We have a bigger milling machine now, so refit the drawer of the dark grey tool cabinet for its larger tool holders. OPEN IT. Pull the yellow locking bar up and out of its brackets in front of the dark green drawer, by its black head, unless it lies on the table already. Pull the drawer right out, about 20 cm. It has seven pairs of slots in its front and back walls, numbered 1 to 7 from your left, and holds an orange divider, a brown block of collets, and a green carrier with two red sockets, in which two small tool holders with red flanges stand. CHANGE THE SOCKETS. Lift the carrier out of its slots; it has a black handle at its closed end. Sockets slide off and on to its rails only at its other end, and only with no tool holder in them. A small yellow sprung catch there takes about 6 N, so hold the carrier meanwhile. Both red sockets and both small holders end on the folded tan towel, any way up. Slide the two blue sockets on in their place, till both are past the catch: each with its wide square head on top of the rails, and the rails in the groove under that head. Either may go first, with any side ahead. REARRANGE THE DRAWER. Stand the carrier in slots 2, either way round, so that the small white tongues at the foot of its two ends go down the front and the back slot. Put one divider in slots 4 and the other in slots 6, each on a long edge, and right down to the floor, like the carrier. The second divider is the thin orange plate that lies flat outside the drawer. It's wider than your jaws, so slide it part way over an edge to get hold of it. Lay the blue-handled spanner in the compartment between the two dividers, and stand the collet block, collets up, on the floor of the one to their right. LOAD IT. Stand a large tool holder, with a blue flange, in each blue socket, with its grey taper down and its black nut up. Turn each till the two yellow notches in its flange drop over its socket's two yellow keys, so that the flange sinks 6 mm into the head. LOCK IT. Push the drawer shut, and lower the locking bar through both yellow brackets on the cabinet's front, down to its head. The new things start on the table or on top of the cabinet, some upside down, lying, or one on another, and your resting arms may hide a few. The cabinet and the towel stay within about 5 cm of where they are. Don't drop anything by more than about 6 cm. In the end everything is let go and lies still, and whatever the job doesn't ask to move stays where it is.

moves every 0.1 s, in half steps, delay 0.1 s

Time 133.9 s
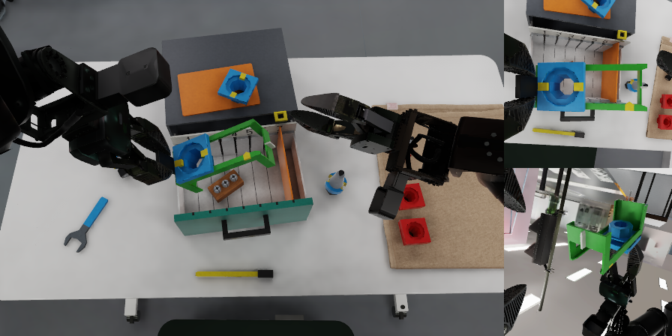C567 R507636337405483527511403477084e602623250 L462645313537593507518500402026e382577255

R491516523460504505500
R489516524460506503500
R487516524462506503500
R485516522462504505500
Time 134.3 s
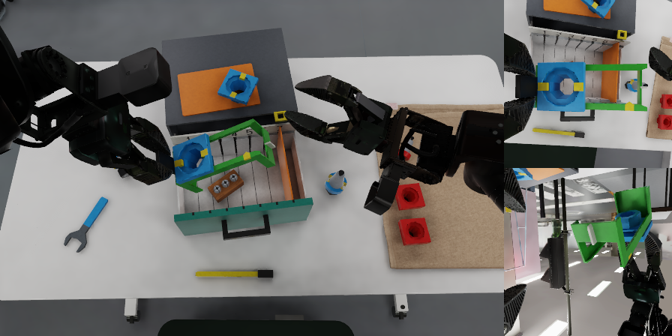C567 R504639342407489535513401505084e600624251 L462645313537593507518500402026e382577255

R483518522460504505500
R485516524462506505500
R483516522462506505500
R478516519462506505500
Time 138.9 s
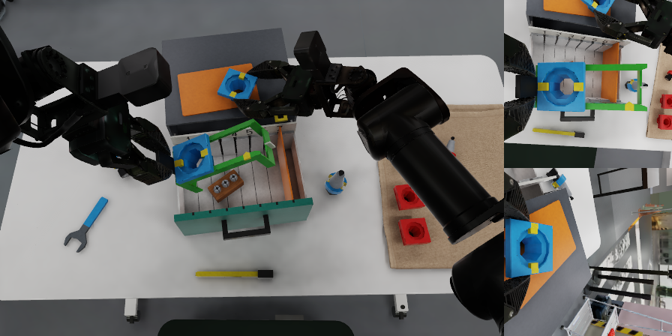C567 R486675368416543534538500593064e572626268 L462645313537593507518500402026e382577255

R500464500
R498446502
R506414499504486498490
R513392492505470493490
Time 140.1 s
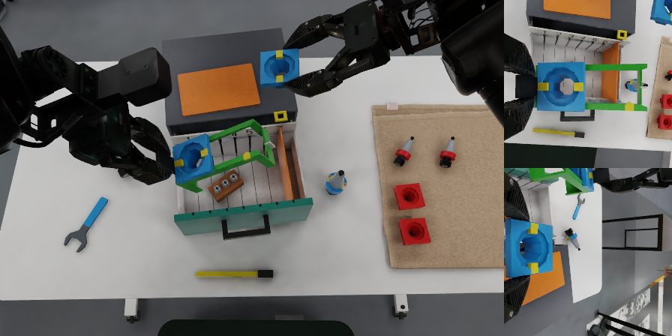C567 R507638349419559501500498600064e590604270 L462645313537593507518500402026e382577255

R515472460501492490490
R515474442500490486490
R516466433502486484490
R510478454501490490490
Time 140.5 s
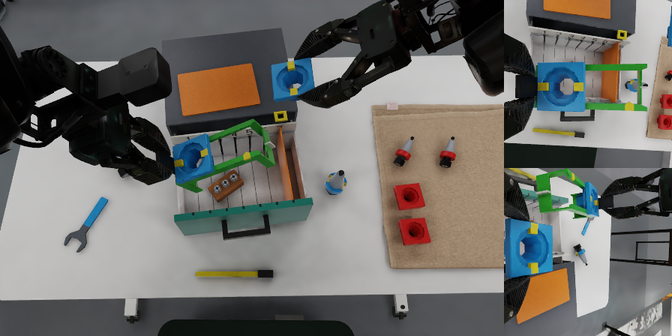C567 R511633341424564496494499600064e595601267 L462645313537593507518500402026e382577255

R496484454502490488490
R491488445500490484490
R485482443502488486490
R490486455502492488490
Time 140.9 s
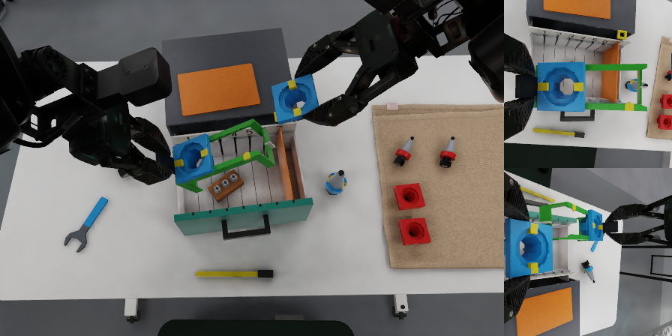C567 R510631331430571491487500599064e599598266 L462645313537593507518500402026e382577255

R495492474501496492490
R490494481
R488498483499498496490
R485498480
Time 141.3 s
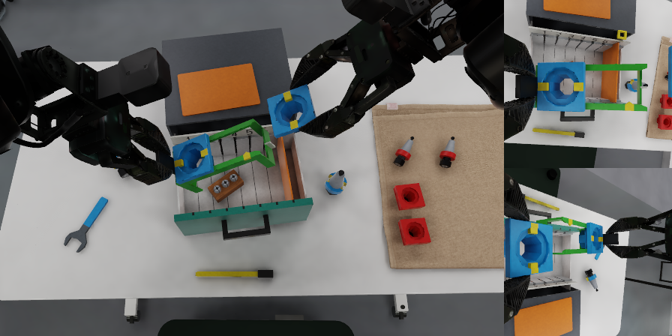C567 R509630325434575490485500599064e599595266 L462645313537593507518500402026e382577255

R486496484
R488496485502498498490
R488496487
R489496489
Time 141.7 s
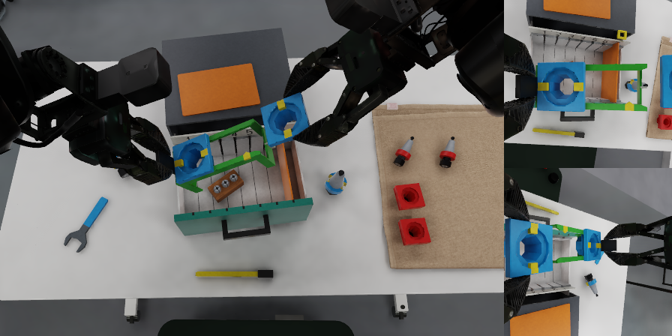C567 R506630322436576489484501599064e599595266 L462645313537593507518500402026e382577255

R490498487500498498490
R493498491
R495496495
R498496498
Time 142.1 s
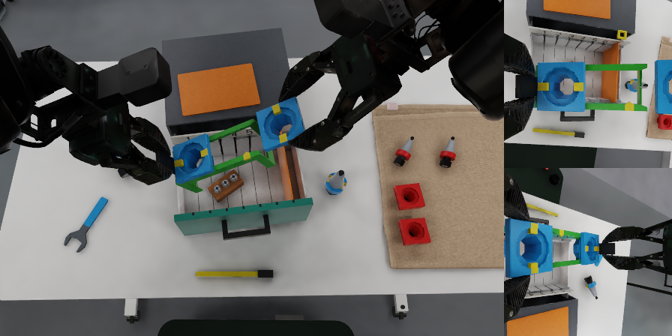C567 R505630320437577489483501599064e598595266 L462645313537593507518500402026e382577255

hold
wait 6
R496500499502500498490
R490500497504502498490
R486504498
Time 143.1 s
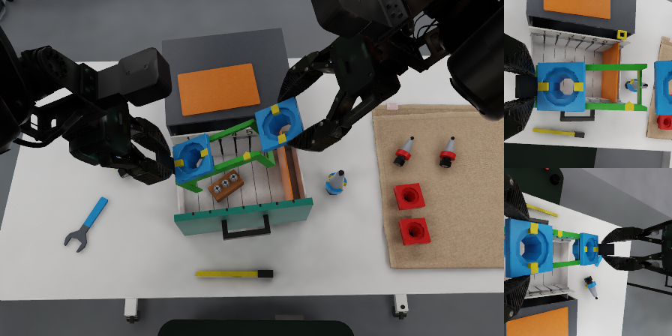C567 R504630320437577489484500599064e598594267 L462645313537593507518500402026e382577255

R485506496
R492508497
R498510500
R494512501
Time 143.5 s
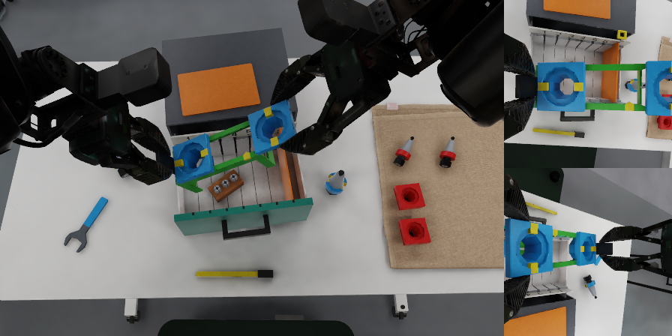C567 R502631319438578490484500599064e597595268 L462645313537593507518500402026e382577255

R486512500
R479512497
R479512495
R471516494
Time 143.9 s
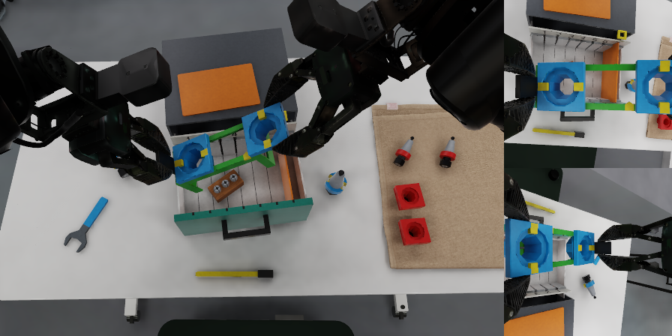C567 R499632319438578491484499599064e596596268 L462645313537593507518500402026e382577255

R463520493
R461522491
R467518492
R471516492
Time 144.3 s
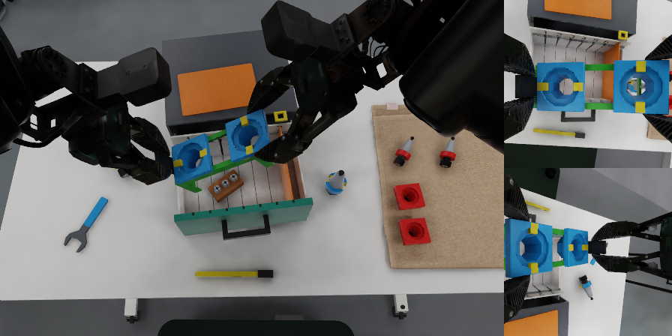C567 R492636318438578491484499599064e592598271 L462645313537593507518500402026e382577255

R483510494
R487508496
R487508496
R483510496
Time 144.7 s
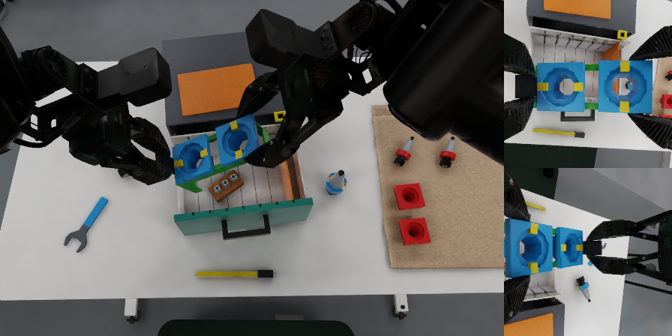C567 R489637318438578491484499599064e590599272 L462645313537593507518500402026e382577255

R485510496
R485510496
R485508496
R492506497
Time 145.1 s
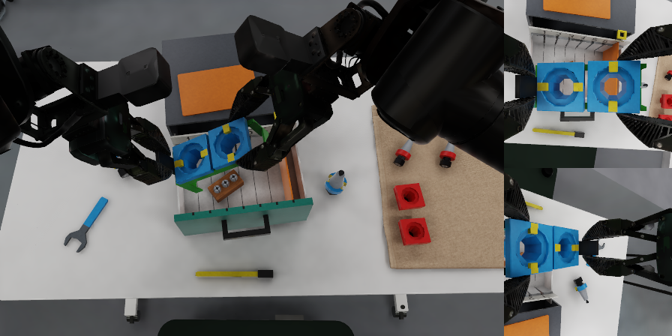C567 R486639317438578490484499599064e588600272 L462645313537593507518500402026e382577255

R498504500
hold
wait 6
R500502500500500500521
R500500500500500500521
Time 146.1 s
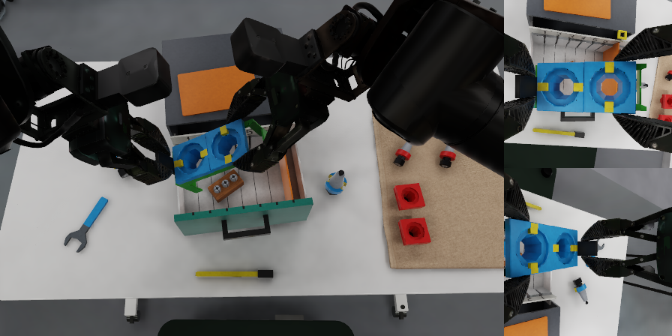C567 R485639317438578490484499599064e588600273 L462645313537593507518500402026e382577255

R500500500500500500519
R500498500500500500510
hold
hold
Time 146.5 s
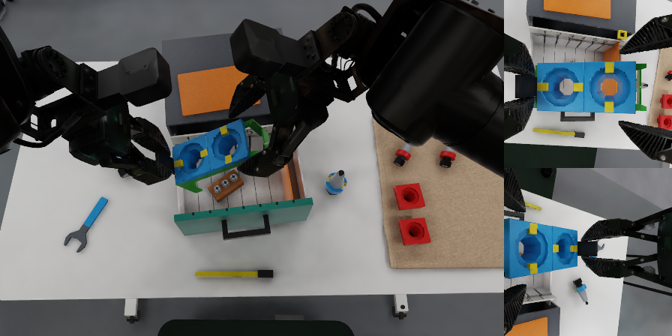C567 R485639317438578490484500599084e588600272 L462645313537593507518500402026e382577255

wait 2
R527486505
R554474511
R546476512
R544476511
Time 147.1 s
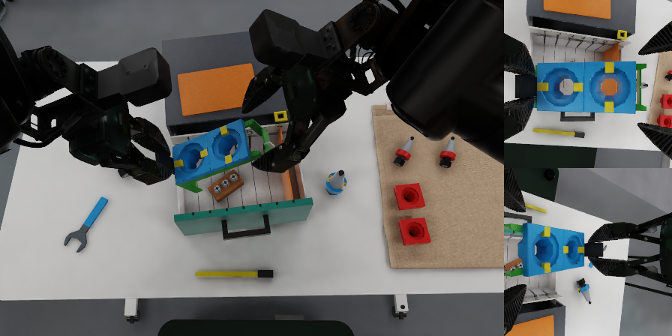C567 R491636318438578490484500599084e591598271 L462645313537593507518500402026e382577255

R554472509
R544478513
R517490508 L481502508503514508490
L460504517508530515490
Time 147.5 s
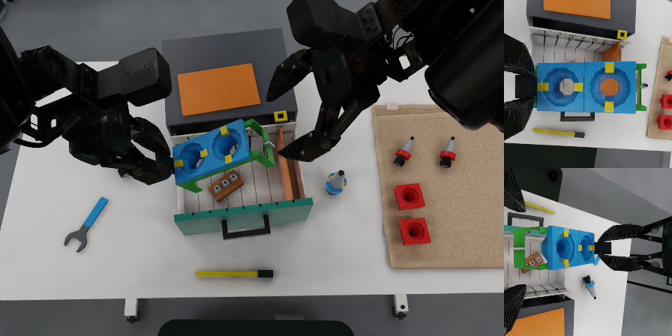C567 R500632319438578490484500599084e596596268 L461645313536593506513501401026e382577255

R504500501495514495500 L448508521508534519490
R508500503490528487500 L444510519506532519490
R504498503490532485500 L442508521506532517490
R503500508490532487500 L442508521506530517490
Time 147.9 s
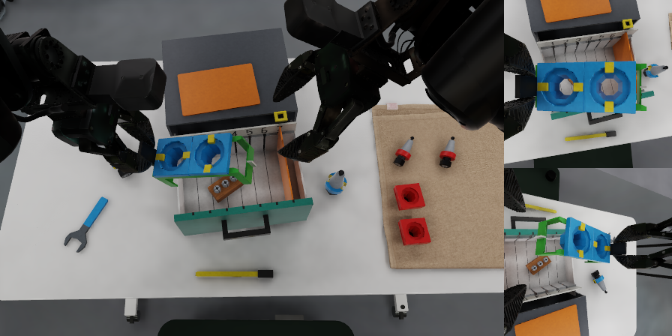C567 R501633320441581495498505600084e594594270 L453646317526596504490507401026e381575254

R505508507489532489500 L442508523506530519490
R505512509489532489500 L444508523506532519490
R505518511489534489485 L444508523506532517490
R503524510489534489484 L444508521506530517490
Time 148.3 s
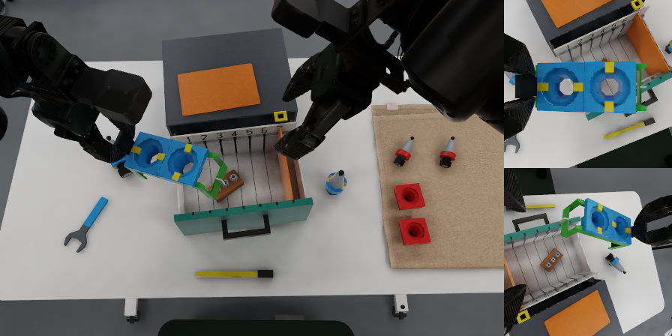C567 R503635322449586502523512597083e588593273 L442647322515599505464510407026e380574252

R503530510489534489469 L442506523506530517490
R510530517488538487476e485440510 L444506523506532517490
R512540519488542485465e477464511 L442506523506532517490
R513546521488544485475 L444506521506532517490e496514499
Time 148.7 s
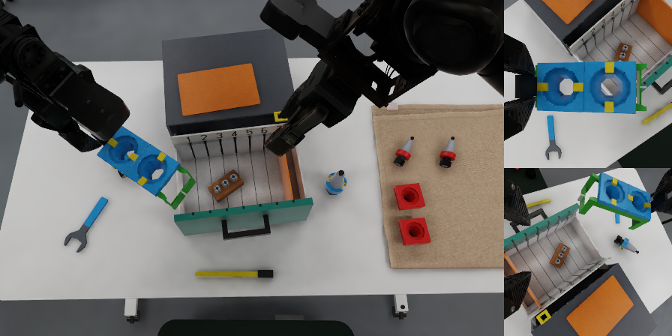C567 R503641324456589506544516588053e584588276 L432648326504600508441508420026e380574252

R512552517488542487477 L442506523506530517490e496514499
R511558511486542488487 L446508523506530517490
R513564510488540487493e502480500 L446506523508530517490
R515562510492538487500e504478498 L446508523508532517490
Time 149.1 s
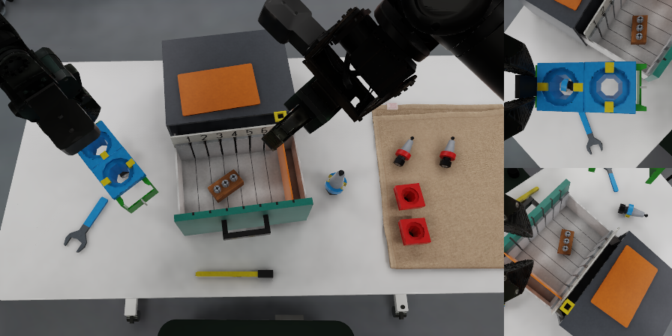C567 R503652327466593511571518568027e581587277 L421649332492599514421503439026e379576252

R521562509494536485500 L466504514503518510490
R517566504492536485500 L484502504
R514564502494536487500
R514564498494534487500
